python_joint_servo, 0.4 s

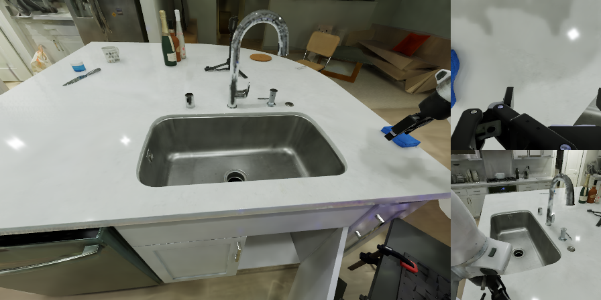R joints -29 -16 -15 -146 0 145 -21, 361 -329 909, 22 -11 -97, 39 92 -2, 89. Camera 445 428 1277, 49 -53 -69, -71 -70 3
arm.servo_j([-0.501, -0.285, -0.264, -2.553, -0.009, 2.535, -0.374])
arm.gripper.move(0.089)

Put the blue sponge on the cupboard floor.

arm.servo_j([-0.468, -0.210, -0.418, -2.522, 0.175, 2.659, -0.652])
arm.gripper.move(0.088)
